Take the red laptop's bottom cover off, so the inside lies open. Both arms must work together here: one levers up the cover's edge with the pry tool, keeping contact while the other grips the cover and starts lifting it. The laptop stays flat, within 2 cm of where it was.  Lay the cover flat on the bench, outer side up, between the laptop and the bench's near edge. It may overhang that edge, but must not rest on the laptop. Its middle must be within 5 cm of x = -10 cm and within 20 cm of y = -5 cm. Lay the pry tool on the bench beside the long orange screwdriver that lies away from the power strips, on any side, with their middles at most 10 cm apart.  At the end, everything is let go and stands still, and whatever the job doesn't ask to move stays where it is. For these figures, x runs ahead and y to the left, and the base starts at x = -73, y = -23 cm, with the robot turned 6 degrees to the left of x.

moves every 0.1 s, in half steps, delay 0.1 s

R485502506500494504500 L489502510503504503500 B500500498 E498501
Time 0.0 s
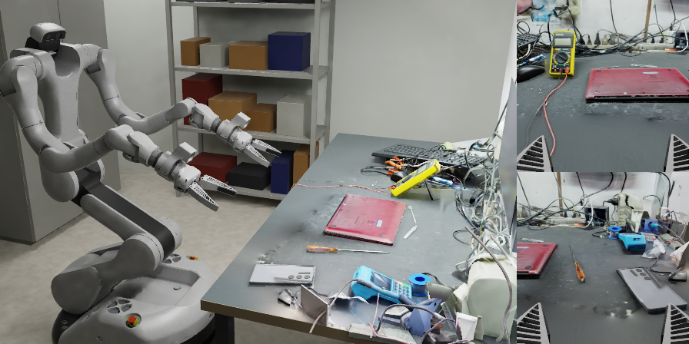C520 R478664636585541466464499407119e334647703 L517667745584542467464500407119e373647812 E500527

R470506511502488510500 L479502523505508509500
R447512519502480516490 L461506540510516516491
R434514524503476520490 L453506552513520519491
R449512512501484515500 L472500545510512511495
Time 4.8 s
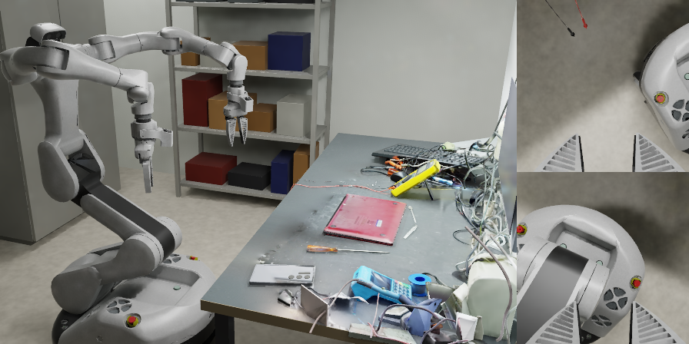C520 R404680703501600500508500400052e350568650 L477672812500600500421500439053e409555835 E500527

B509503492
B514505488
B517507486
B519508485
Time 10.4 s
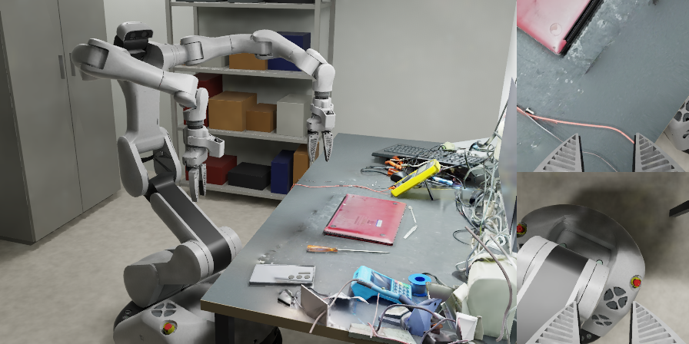C520 R450680683500600500468500405052e380568655 L560672755500600500403500474053e506555803 E500527

B520508485
B520508485
B520508485
B520508485
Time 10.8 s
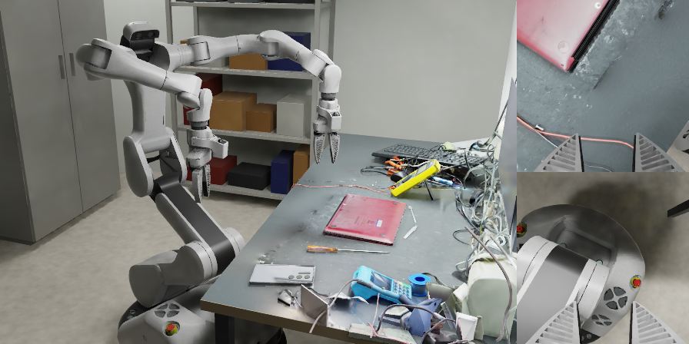C520 R453680681500600500466500406052e382568655 L566672749500600500403500477053e512555799 E500527

B520508485
B520508485
B520507485
B520507485
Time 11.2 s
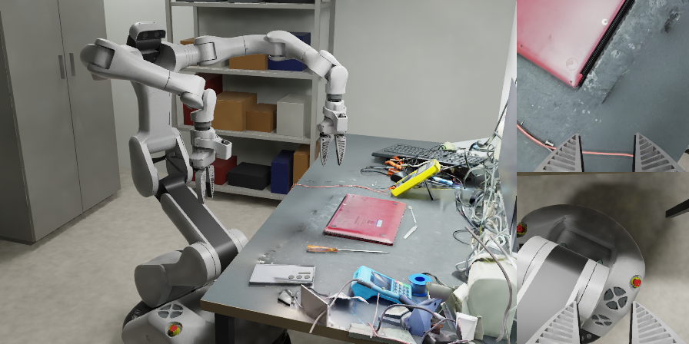C520 R456680679500600500463500407052e385568655 L571672744500600500402500480053e519555795 E500527

B520507485
B520507485
B521507485
B521507485
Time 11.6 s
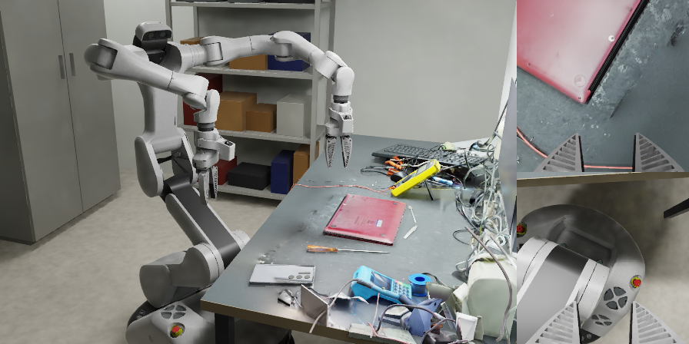C520 R459680677500600500460500408052e387568655 L576672738500600500401500483053e525555791 E500527

B521507485
B521507485
B520507485
B520507485
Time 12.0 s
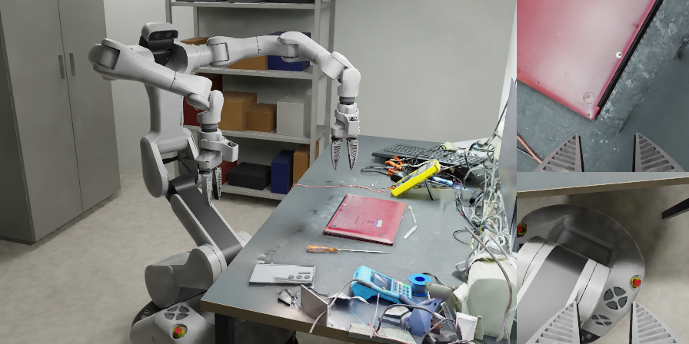C520 R462680674500600500457500410052e389568654 L580672732500600500401500486053e532555787 E500527

B520507485
B520507485
B521507485
B521507485
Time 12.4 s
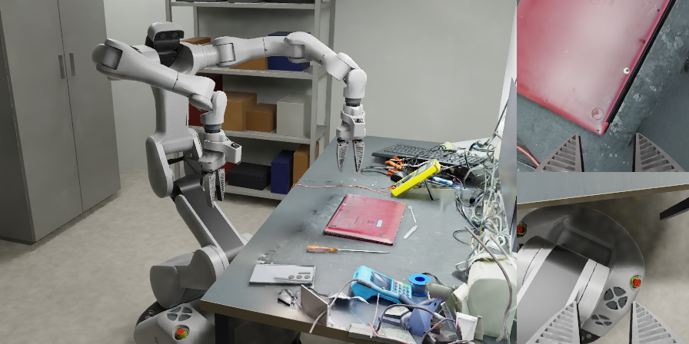C520 R465680672500600500455500411052e392568654 L585672726500600500401500489053e538555782 E500527

B521507485
B521507485
B520507486
B520507485
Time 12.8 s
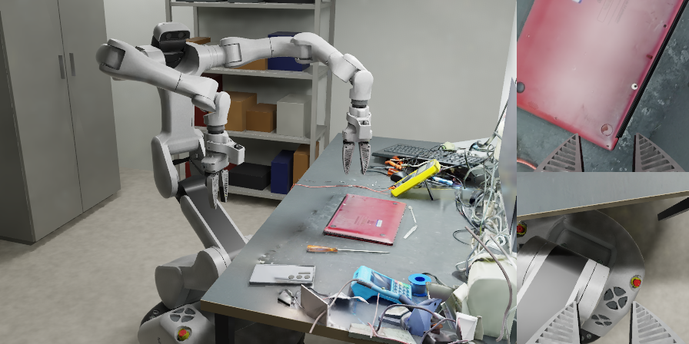C520 R468680669500600500452500412052e394568653 L589672720500600500400500492053e544555777 E500527

B520507485
B520507485
B521507485
B521508485
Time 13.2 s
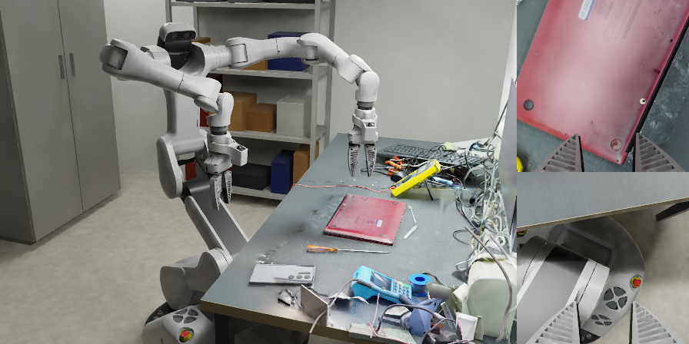C520 R471680666500600500450500414052e396568653 L593672714500600500400500495053e550555772 E500527

B521508485
B521508485
B520507485
B520507485
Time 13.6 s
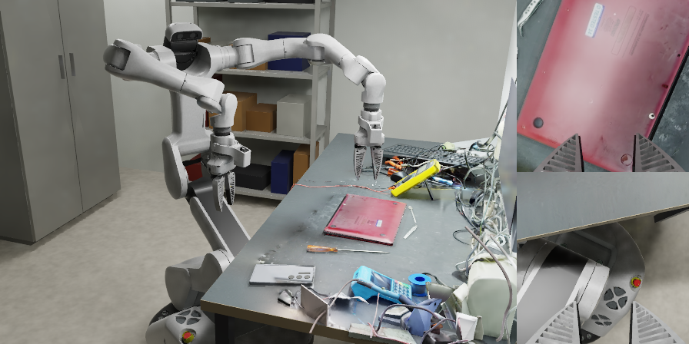C520 R473680663500600500447500415052e398568652 L597672707500600500400500498053e555555767 E500527

B520507485
B520507485
B521507485
B521508485
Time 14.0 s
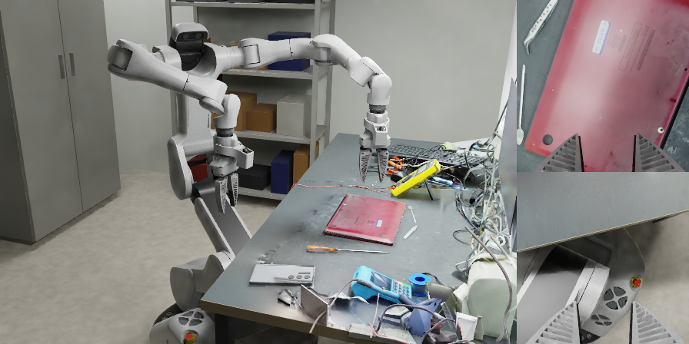C520 R476680660500600500445500417052e401568651 L601672701500600500400500501053e561555761 E500527

B521508485
B521508485
B521507485
B520507485
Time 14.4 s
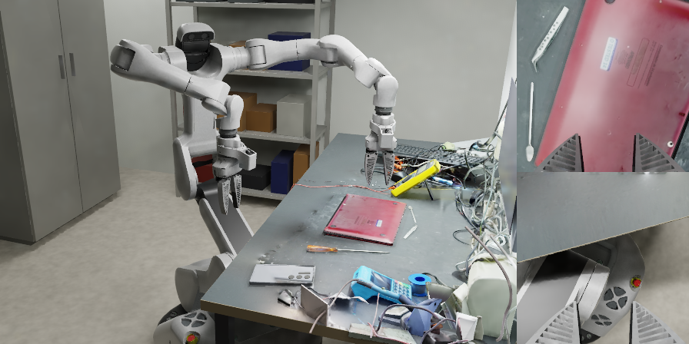C520 R478680657500600500442500418052e403568651 L605672694500600500400500503053e566555756 E500527

B520507485
B520507485
B520508485
B521508485
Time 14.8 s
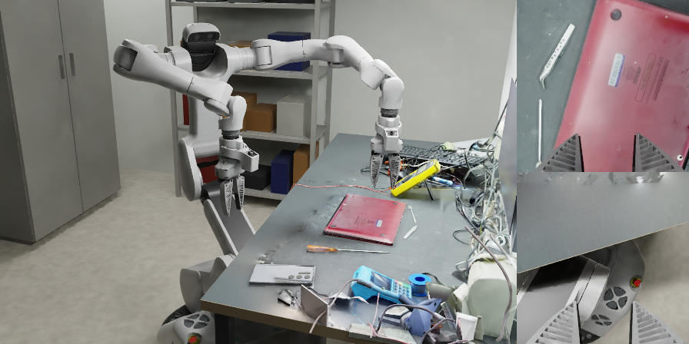C520 R481680654500600500440500420052e405568650 L608672687500600500400500506053e571555750 E500527

B516506490
B512504494
B507502497
hold
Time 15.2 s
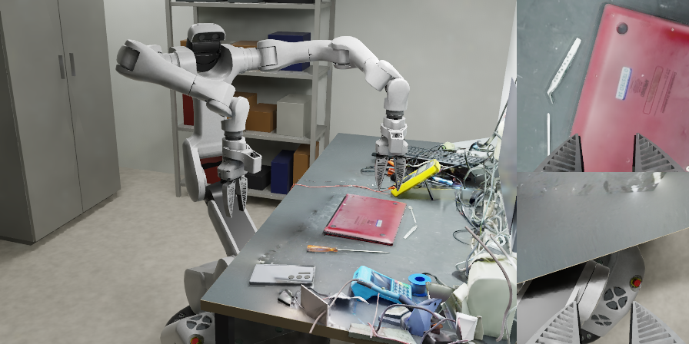C520 R483680652500600500438500421052e407568649 L611672682500600500400500508053e575555746 E500527

hold
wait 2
L512504511
L528510521
L546514533
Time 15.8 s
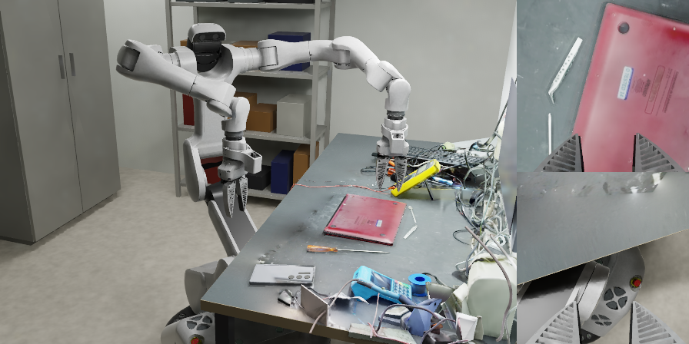C520 R483680651500600500438500421052e407568649 L612672683500600500400500509053e576556746 E500527

L556518540500502500500
L546514533
L545512530
L552516538
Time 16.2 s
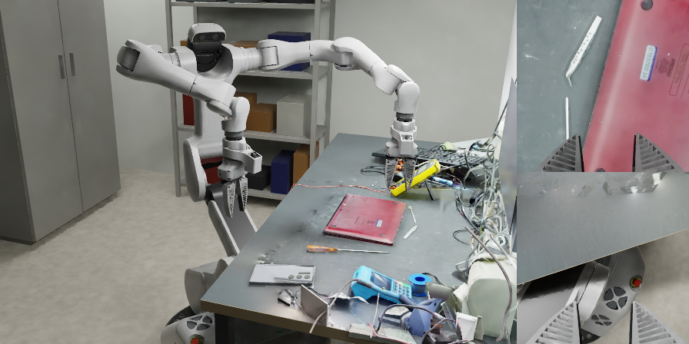C520 R483680651500600500438500422052e407568649 L622675689500600500400500510053e577557748 E500527

L550518539
L543518535e500504500
L536516530501502498500e500504496
L533506515
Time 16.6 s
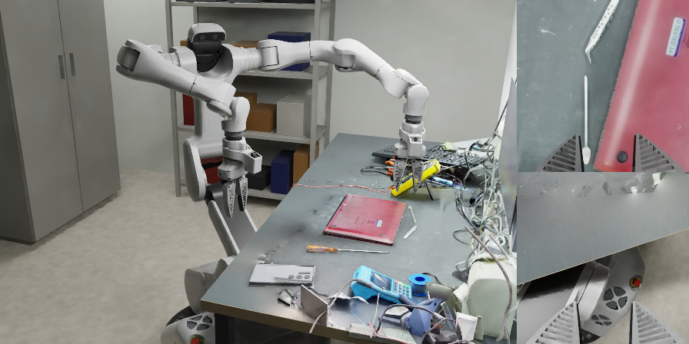C520 R483680651500600500438500422052e407568649 L631679697500600501400500510053e578559749 E500527

L525506513
L520508517
L518510518
L515508514
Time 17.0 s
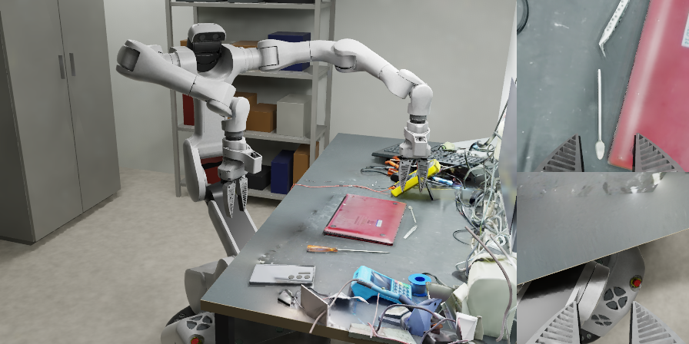C520 R483680651500600500438500422052e407568649 L636680699501600500401501511053e578560749 E500527

L512508513
L510508512
L510508512
L510508512e496502487
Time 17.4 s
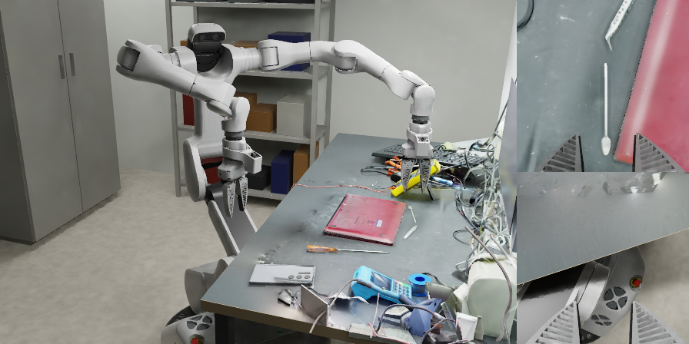C520 R483680651500600500438500422052e407568649 L638680701501600500401501510053e578561749 E500527

L507506508e496500487
L506494492
L501496494
hold
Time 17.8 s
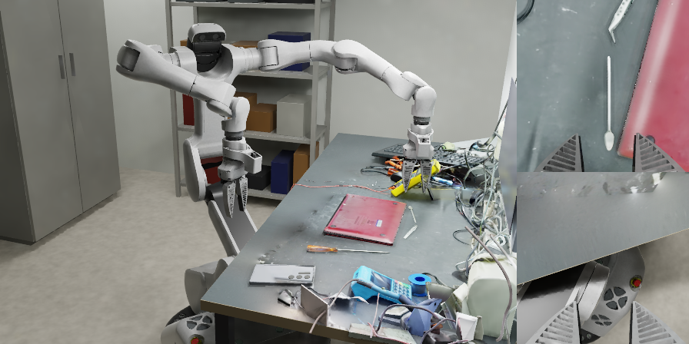C520 R483680651500600500438500422052e407568649 L640682703501600501401501511053e578561747 E500527

hold
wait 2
L497516492499500502479
L496534487499500502479
L494552490502500501474
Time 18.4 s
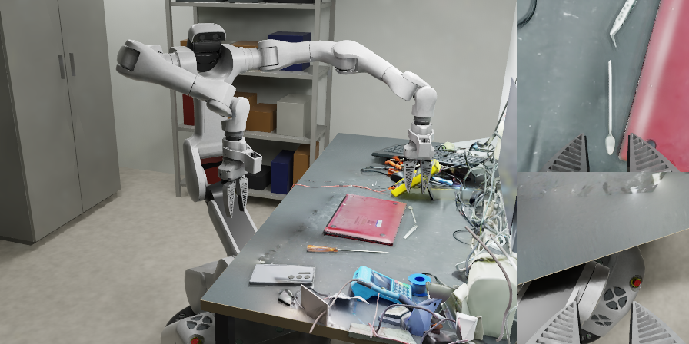C520 R483680651500600500438500422052e407568649 L640683701500600500401500510035e578562746 E500527

L495554493503498499486
L496546495503498499493
L497538501
L498532504
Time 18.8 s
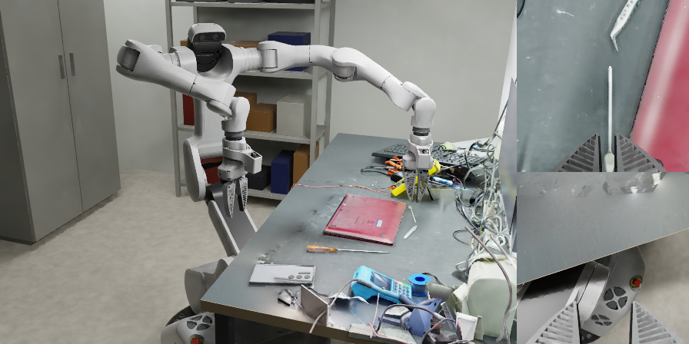C520 R483680651500600500438500422052e407568649 L639691699501600500400501509014e576568741 E500527

L496528503
L496522503
L498518504
L499516502
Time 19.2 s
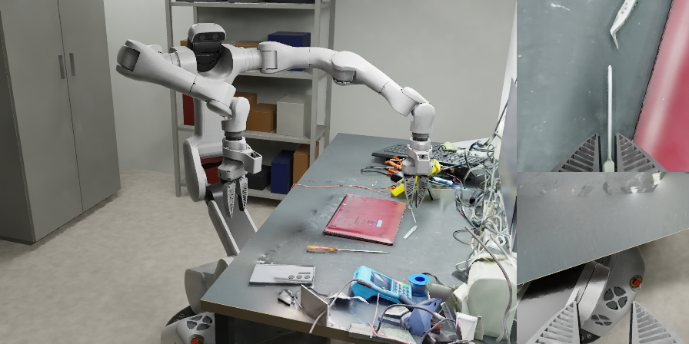C520 R483680651500600500438500422052e407568649 L639695699501600500400501510014e576571740 E500527

L499518502
L497518501
L498518504
L499512502
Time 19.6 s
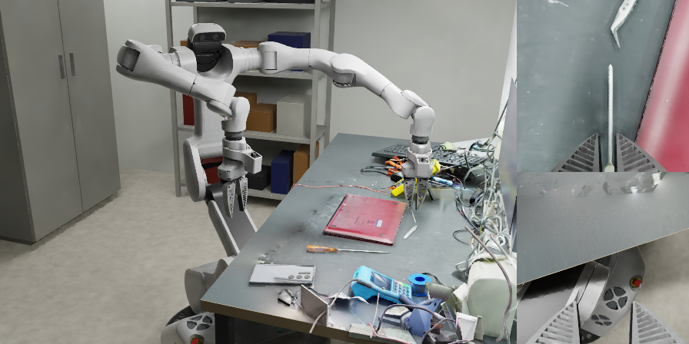C520 R483680651500600500438500422052e407568649 L639698699501600500400501510014e575573739 E500527

L499506502
L497504501
L496504503
L496504503
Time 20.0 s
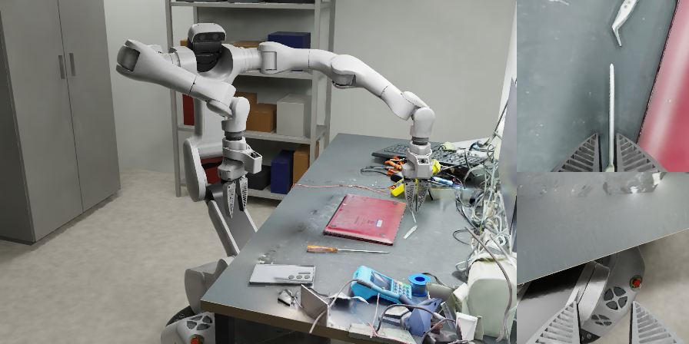C520 R483680651500600500438500422052e407568649 L639698699501600500400501510014e575573738 E500527

L496504503
L496502503
hold
hold
hold
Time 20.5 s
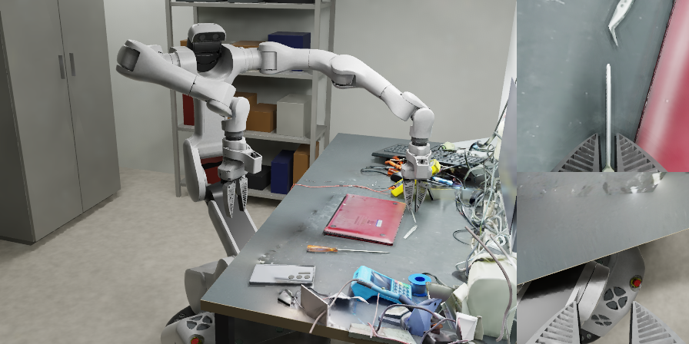C520 R483680651500600500438500422052e407568649 L639699699500600501400500510014e575574738 E500527

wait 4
L500502500
L500504500
L500506500
L500508500
L498508499
L496508498
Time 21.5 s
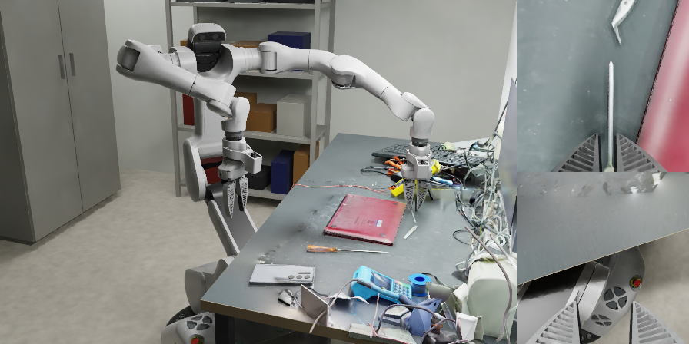C520 R483680651500600500438500422052e407568649 L639700700501600501400501509014e575574738 E500527

L497508496
L497506496
L497504496
L496504498
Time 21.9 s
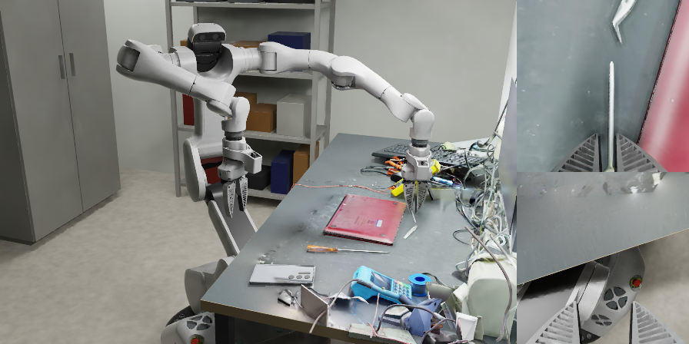C520 R483680651500600500438500422052e407568649 L639700699501600501400501509014e575575738 E500527

L496504498
L496502498
hold
hold
